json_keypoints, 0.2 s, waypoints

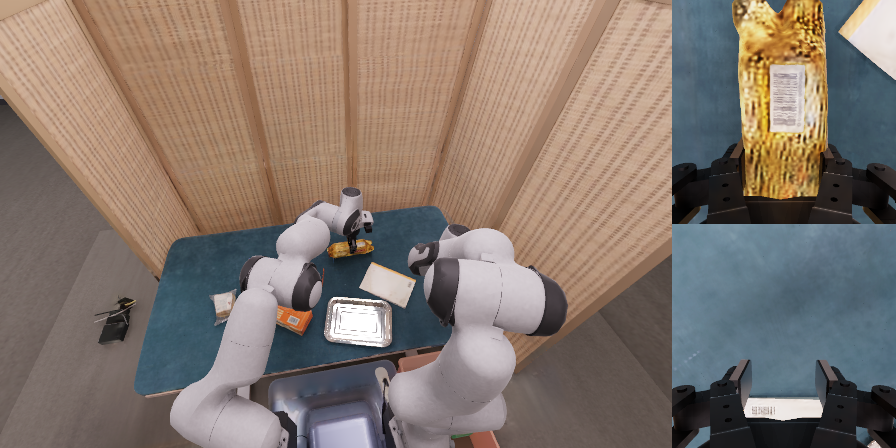R 420 -411 110, -1 1 -100, -85 52 1, 45. L 664 -111 78, -1 0 -100, -100 -9 1, 42. Camera -121 -10 1131, 66 -3 -75, -8 -100 -3
{"right": {"points": [421.2, -412.0, 230.0, 447.7, -428.0, 109.6, 392.3, -394.0, 110.4]}, "left": {"points": [665.1, -110.8, 197.6, 632.6, -114.2, 78.0, 694.7, -108.3, 77.2]}}

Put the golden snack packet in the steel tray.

{"right": {"points": [421.2, -411.9, 229.8, 447.8, -428.0, 109.4, 392.2, -393.9, 110.3]}, "left": {"points": [657.0, -110.7, 219.7, 624.6, -113.8, 100.1, 686.6, -108.5, 99.4]}}
